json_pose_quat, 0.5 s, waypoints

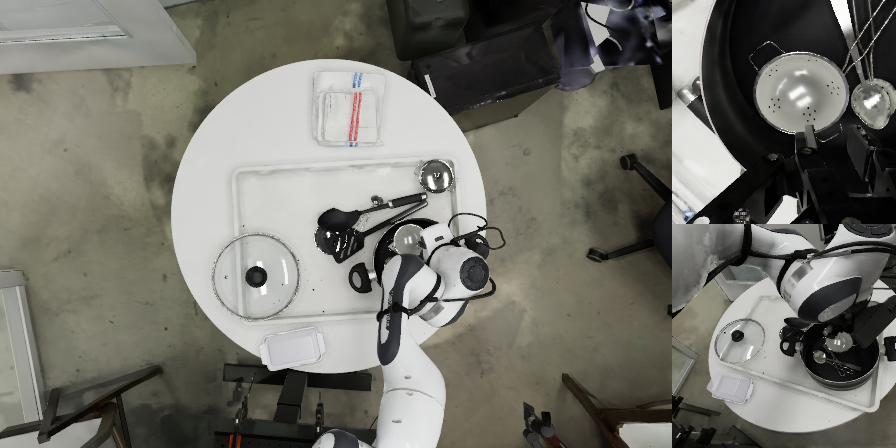R 655 -330 136, 12 19 -98, -94 35 -5, 28. Camera 650 -115 1526, 4 0 -100, 8 -100 0
{"arm": {"position": [0.655, -0.330, 0.136], "rotation": [0.103, -0.568, 0.815, 0.044], "gripper": 0.028}}

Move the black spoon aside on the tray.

{"arm": {"position": [0.682, -0.263, 0.154], "rotation": [0.115, -0.182, 0.976, -0.009], "gripper": 0.027}}
